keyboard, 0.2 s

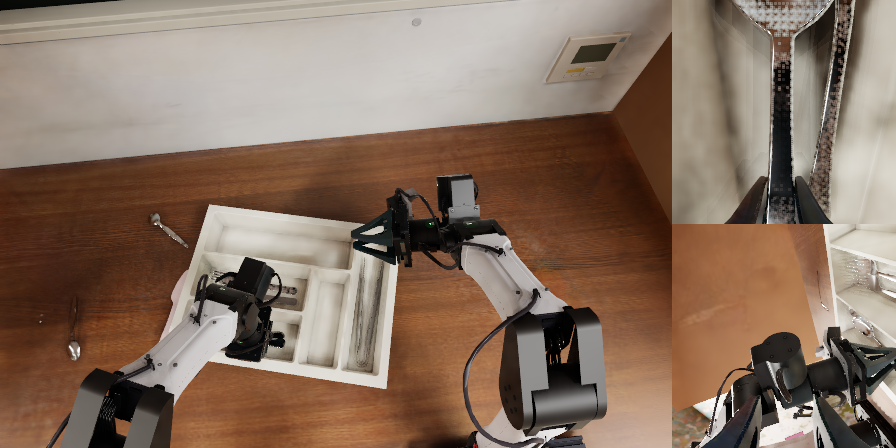R 28 712 326, -98 18 1, 17 95 -27, 27. L -171 890 186, 3 100 -1, 15 0 99, 13. Camera 917, -2 89 45, 100 2 0

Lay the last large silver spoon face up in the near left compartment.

L> f1 s1 x13
